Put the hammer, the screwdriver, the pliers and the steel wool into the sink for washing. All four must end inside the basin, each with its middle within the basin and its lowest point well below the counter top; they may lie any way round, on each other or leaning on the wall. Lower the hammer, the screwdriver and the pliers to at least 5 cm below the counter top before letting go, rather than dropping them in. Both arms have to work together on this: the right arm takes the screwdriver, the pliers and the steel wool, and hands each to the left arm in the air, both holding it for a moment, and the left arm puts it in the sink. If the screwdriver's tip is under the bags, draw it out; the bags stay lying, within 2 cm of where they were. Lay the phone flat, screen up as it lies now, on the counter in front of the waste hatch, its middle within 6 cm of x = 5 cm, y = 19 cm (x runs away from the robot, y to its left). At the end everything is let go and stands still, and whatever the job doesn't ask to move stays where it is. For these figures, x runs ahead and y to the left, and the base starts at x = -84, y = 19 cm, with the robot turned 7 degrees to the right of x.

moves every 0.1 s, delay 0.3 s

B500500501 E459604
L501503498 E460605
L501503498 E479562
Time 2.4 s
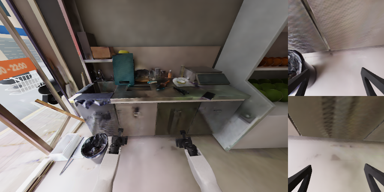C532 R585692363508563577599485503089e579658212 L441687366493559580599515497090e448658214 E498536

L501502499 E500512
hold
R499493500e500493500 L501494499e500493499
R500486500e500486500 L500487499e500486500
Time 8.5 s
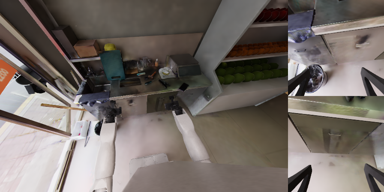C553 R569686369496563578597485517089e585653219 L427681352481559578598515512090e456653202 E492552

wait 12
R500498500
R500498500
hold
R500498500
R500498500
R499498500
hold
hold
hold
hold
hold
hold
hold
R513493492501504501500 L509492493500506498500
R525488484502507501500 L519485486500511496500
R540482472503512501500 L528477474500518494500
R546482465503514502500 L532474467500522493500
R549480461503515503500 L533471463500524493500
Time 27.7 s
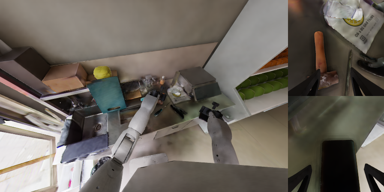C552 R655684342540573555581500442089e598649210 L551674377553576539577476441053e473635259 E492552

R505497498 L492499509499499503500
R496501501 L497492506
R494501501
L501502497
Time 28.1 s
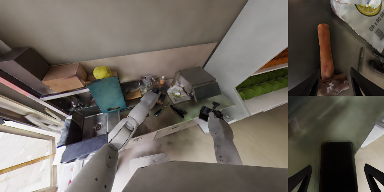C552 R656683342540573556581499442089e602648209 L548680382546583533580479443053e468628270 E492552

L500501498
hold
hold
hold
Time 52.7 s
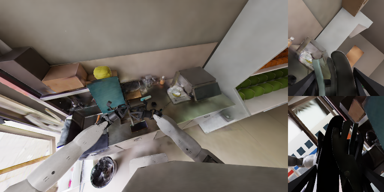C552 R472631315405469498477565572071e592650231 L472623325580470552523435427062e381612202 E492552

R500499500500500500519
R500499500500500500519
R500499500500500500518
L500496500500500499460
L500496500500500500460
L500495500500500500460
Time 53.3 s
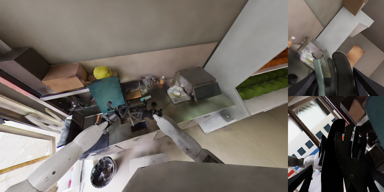C552 R472631315405468498477565572088e592650231 L472625324580471553524435428061e381613202 E492552

L499495501
R514499505 L484498496
R528499510 L470500491501501501490
R545504516505497495476 L450511485502503510490
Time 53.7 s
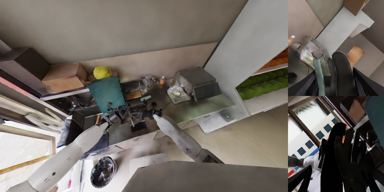C552 R472631315405468498477565572088e592650231 L473625324580471553524434428061e381612201 E492552

R556512519510493490476 L439522484502505519490
R547518519516490485486 L437530485502508526490
R535521520519489482500 L439528489503509528490
R524520515520488482500 L444525492504509528490e485468499
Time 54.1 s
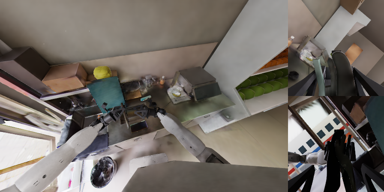C552 R483630318405469493475562574071e599648235 L462625319584474548524438425060e376605199 E492552

R520519511519487483500 L446524492504509527490e489474499
R521519512519487484500 L447527491504509527490
R522519515520488483500 L448529488503510527490
R524519517520488483500 L445526490503509527490
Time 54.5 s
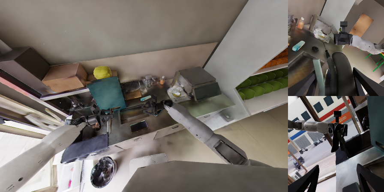C552 R496640324404496473474547584063e613639251 L439637314593507536535454418060e367590198 E492552

R524518515519487484500 L443522494505509527490
R522518514519488484500 L444522494505509527490
R522518514520488483500 L445524492504509527490
R523518513519487483500 L446527491504509527490
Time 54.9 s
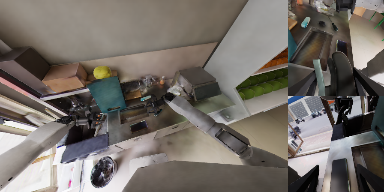C552 R504650327415529457464528589063e618629266 L417651309587544521535474410060e364583198 E492552

R522517514519487484500 L446528491504509527490
R523518515519488484500 L450538496504508525490
R525520514519488483500 L454548499503507523490
R529522515519489483500 L469559505502504516490
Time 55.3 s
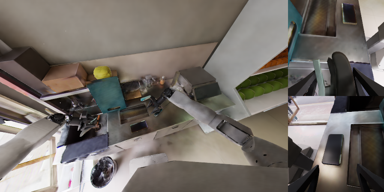C552 R510658330431556454454515588063e621622275 L400661305571570513529489405060e363579199 E492552

R532522516519489483500 L487566510501502509490
R535524518519491482500 L500568512500500504490e526554520
R522513512511496489500 L503543509e519537513
R523514511510496489500 L501542509500499501490e520533515
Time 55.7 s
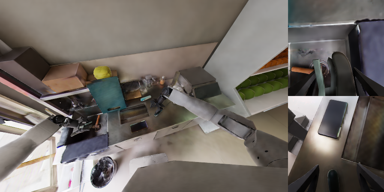C552 R520668335454581463442504581063e623616280 L382681304548587510522499403060e365585202 E492552

R515510507507497493500 L495529506
R515509507507497493500 L491543506499499505490
R515510507507497493500 L499556507499500506490
R512507506505498495500 L496566508499499509490
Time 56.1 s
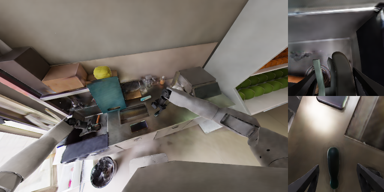C552 R530676340473593476435501576063e625612282 L384700307547588509521499402060e373601208 E492552

R505501501 L506565505498500507490
R502499501 L507548504499500504490
R502499501 L502533505500500503490
R502499500 L498522505
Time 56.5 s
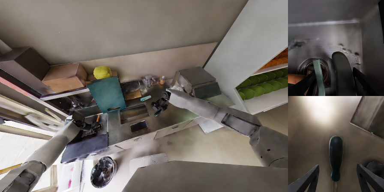C552 R534680342481596482433500574063e626611282 L381725308537593507522498402060e383613217 E492552

R502499500 L492519503501499503490
R502499500 L494512500
L497505498
hold
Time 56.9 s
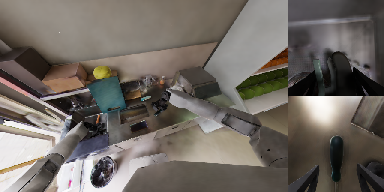C552 R534680342481596482433500574063e626611282 L383736310535593507522499402060e390620223 E492552

L497499500
L497499500
L497499500
L498499500
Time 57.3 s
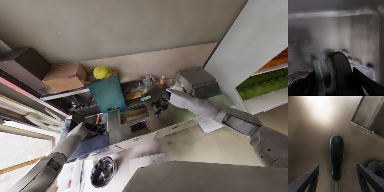C552 R534680342481596482433500574063e626611282 L382738309535594507522499403060e392621224 E492552

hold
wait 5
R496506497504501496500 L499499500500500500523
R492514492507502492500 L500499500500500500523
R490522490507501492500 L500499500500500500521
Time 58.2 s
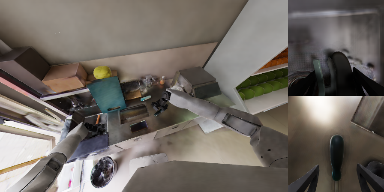C552 R535680342481596482433500574063e626611282 L382738309534594507522499403060e392621224 E492552

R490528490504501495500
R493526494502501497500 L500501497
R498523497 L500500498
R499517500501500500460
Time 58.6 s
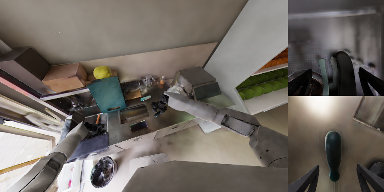C552 R533687340489599492435499576063e625613281 L382738310534594508522500403082e392621225 E492552

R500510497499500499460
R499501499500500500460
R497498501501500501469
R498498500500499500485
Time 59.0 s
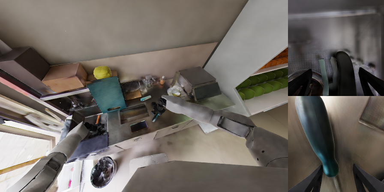C552 R533693339491599492436500577041e623615281 L382738310534594508522500403082e392621225 E492552

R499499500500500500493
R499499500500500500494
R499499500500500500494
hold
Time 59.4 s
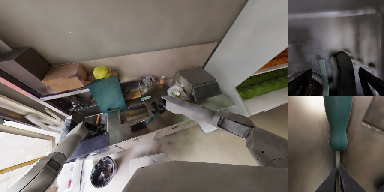C552 R533694339491599492436500577006e623616280 L382738310534594508522500403082e392621225 E492552

hold
hold
hold
hold
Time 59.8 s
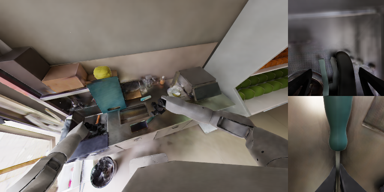C552 R532694339491599492436500577006e623615281 L382738310534594508522500403082e392621225 E492552

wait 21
R501486501
R501473502
R502467504
R503466507
R505481505
R503492501
R501498499
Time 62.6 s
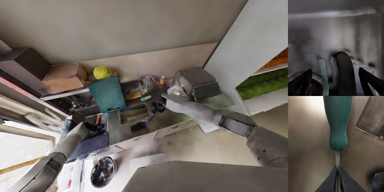C552 R532684340491599492435500576006e624614282 L382738310534594508522500403082e392621225 E492552

R501499498
R500499498
R500499498
hold
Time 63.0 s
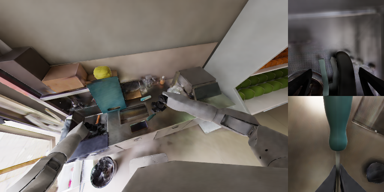C552 R532682340491599492435500576006e625612282 L382738310534594508522500403082e391620224 E492552

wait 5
R500498501
hold
hold
R498484499498500502494 L500483500
R496470497497500504494 L500467499
R485456495492504510494 L495444498501500495500
R477450494488508514494 L488432491502500490500
R470462491485511517494 L486427488503499486500
R468478486483511517494 L489429482503500484500
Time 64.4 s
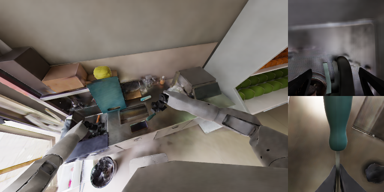C552 R531676338486598487436501577006e626611282 L385729312537593508521500402082e387617220 E492552

R467488482482511517494 L497433478503501481500
R465490481482511517494e489516491 L502435476504501479500
R464487482482511517494e489517489 L506435479503500478500
R466483486482512517494 L510435479502499478500
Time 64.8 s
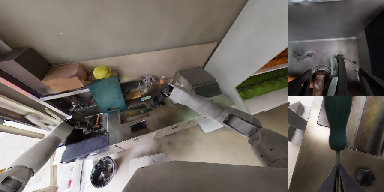C552 R521660336461587471449505586006e625613282 L382700310556581514523501403082e375604210 E492552

R465482488483512518494 L522439487500497478486
R465485484482511518494 L533444492498496477486e494484482
R464487481481511518494 L547455500494495478492e500497487
R464487481481511518494 L561464504492494477500
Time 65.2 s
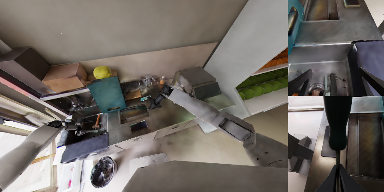C552 R508653330436566461461516591006e621620276 L387673303580557519524499403078e368592200 E492552

R464485482481511518494 L568471504490495478500
R464484483481511518494 L566471509491494479500
R463483483482512519494 L563467512492493479500
R463482481482511519494 L562465513492493479500
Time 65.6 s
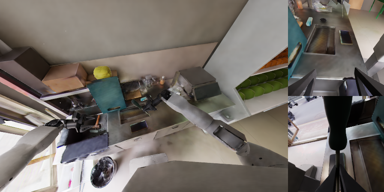C552 R493646324414533460471534590006e613632265 L409652305593529524530482406067e367590195 E492552

R464483479482510519494 L563467511491493479500
R465483481482510518494 L564468511492494479500e518530494
R472485486486509514494 L563468510492494479500e522536494
R478488488490506511494 L563468511492493478500
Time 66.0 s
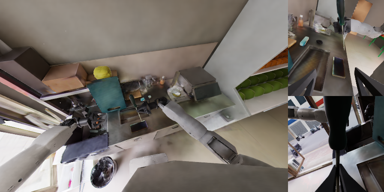C552 R480640319404502472476549584006e602643251 L432639312594505533532463413067e371596194 E492552

R488491494495503506494 L552476506493496483500
R496493499499501503494 L539481504495497488500
R499494501 L519489503498498494500
R499495501 L505494502
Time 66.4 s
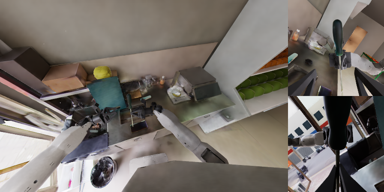C552 R472636314403484482476559577006e592649239 L455626317589482541526446420067e377607193 E492552

R499495501
R500496501
R500497501
R500497500
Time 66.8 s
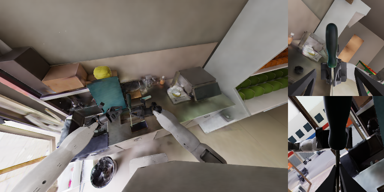C552 R472636315403483482476558578006e591649238 L460624318587478543525443421067e381612193 E492552

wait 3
L510497505
L520496510
L530495514
L534491516
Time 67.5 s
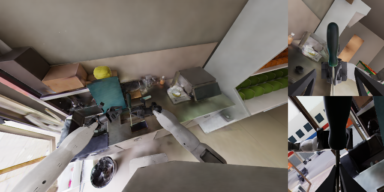C552 R472635315403483482475558578006e591649239 L460625318587479544525443422067e382613194 E492552

L531490514
L526491512
L515494507501500499460
L506496503500500499460e507506502
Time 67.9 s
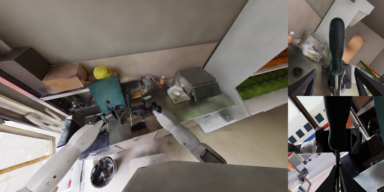C552 R472635315403483482475558578006e591649239 L470625323587480544526442423067e385618198 E492552

L501498500500500500460
L501498500500500500468
L501499500500500500476
L501499500500500500476
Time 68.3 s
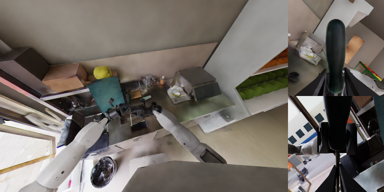C552 R472635315403483482475558578006e591649239 L475623325588479543525443422028e389622201 E492552

L500498500500500499476
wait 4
R500499500500500500526
R500499500500500500526
R500500500500500500521
R499500500499500499505
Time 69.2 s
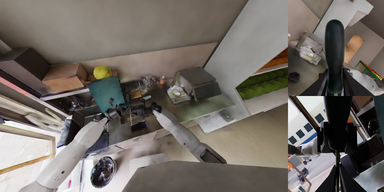C552 R472635315403483482475558578008e591649239 L475622325588479543525443422025e389622201 E492552

L500498500
L500498500
hold
R509500503 L485497496500500501490
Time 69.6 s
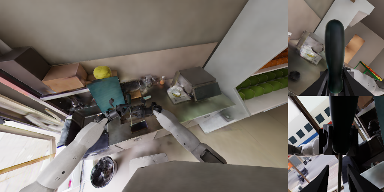C552 R472635315403482482475558578031e591649239 L475624325587480544525442423025e389622201 E492552

R517501505 L471497493
R530503509501500499500 L450503489502502509490
R539506512502500497500 L437513486502505516490
R542513518505500492540 L432520486503507524490
